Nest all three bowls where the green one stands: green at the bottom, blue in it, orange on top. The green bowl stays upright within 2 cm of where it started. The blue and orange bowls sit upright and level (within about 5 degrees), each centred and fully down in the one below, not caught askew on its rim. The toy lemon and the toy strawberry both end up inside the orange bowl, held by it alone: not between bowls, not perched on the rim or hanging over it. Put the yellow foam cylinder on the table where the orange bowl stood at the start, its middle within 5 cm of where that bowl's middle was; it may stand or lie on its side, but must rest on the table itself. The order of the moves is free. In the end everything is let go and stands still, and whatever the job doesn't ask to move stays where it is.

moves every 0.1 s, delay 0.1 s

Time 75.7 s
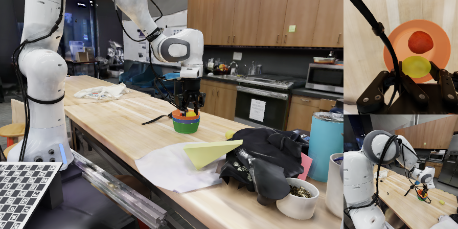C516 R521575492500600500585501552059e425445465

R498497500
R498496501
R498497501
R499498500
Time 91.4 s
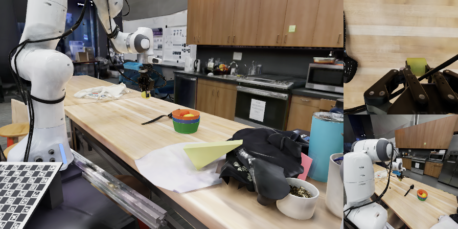C516 R467569574500600500437500578030e416448482

hold
R501514500
R501526500
R501532500
R501534502
R502532503
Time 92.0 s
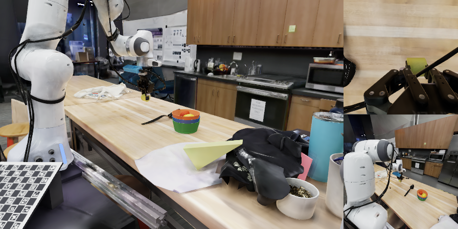C516 R467575573500600500437500578030e417449483

R503528504
R503523504
R503519504
R503517504
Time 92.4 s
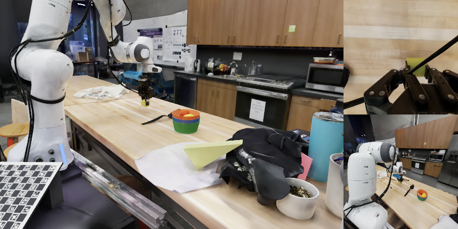C516 R466581573499600500437500578030e419451485

R503516503
R503516503
R503516503
R504514503
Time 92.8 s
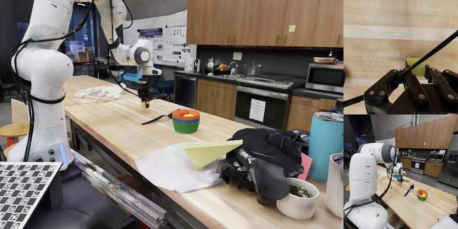C516 R466584573499600500437499577030e420452487

R504511503
R504508503
R504506503
R504506503
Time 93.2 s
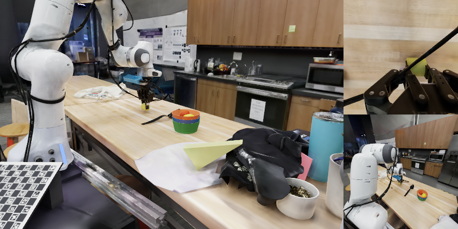C516 R466585573499600500437499577030e421452488

R503505503
R503504503
R503502503
R502500504
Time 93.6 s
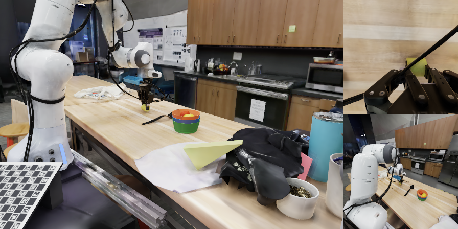C516 R467587573499600500437500578030e421453488

R501499503
hold
hold
R498500499
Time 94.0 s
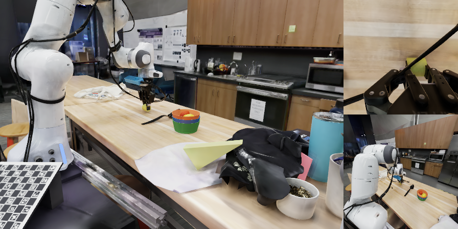C516 R468587574500600500437500578030e422453489

R498500499
R498500498
R499500498
R499500498
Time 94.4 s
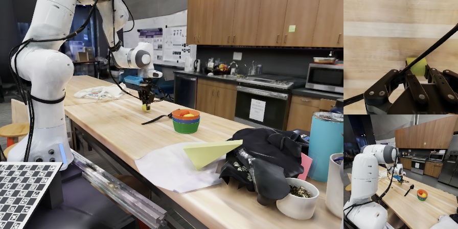C516 R467587574500600500437500578030e422453489

R499500498
R499500498
R499500498
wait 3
R500499499500500500533
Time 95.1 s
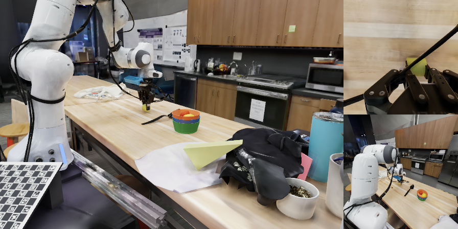C516 R467587574500600500437500578030e422453489

R500499499500500500533
R500499500500500500533
R500499500500500500523
R500476500500500500514
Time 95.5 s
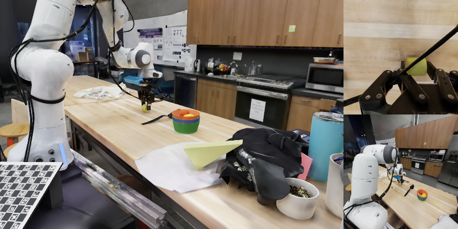C516 R467587574500600500437500578058e421453488

R500454500
R500433500
R499419500
R497437499
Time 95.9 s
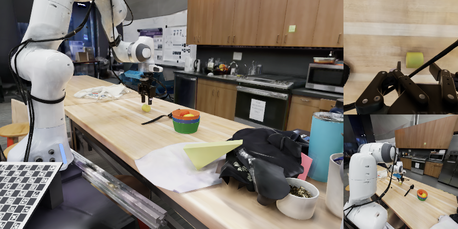C516 R469574574500600498438502578063e419450485

R495461499
R494485499
R494499500
R495504501
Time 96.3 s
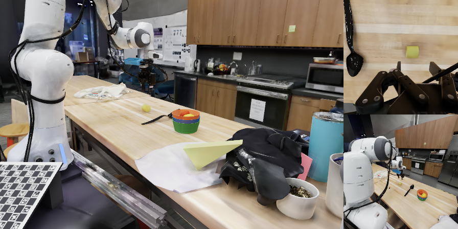C516 R468563574501600499438501579063e415446480

R496503501
R498502501
hold
R502500501
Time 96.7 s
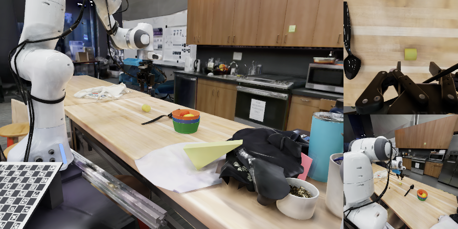C516 R467564574499600499437500578063e415446480

R503500501
R503500501
R502500501
hold
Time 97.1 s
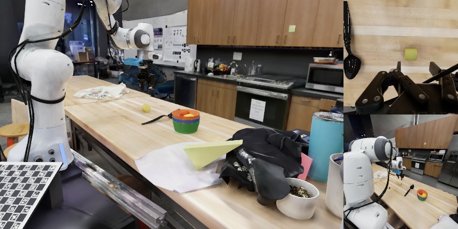C516 R467564573499600499437500578063e415446480

hold
hold
hold
hold
hold
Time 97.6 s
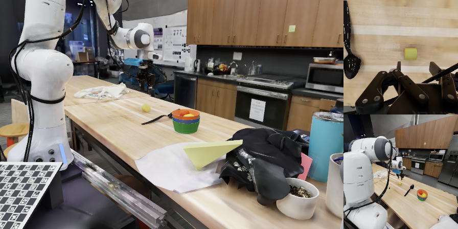C516 R467564574499600500437500578063e415446480

hold
hold
hold
hold
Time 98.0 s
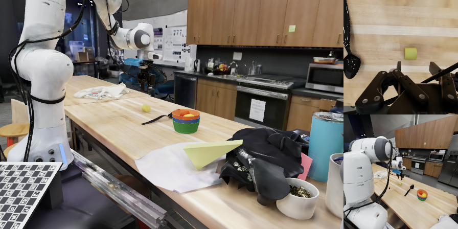C516 R467564574499600500437500578063e415447480

hold
hold
hold
hold
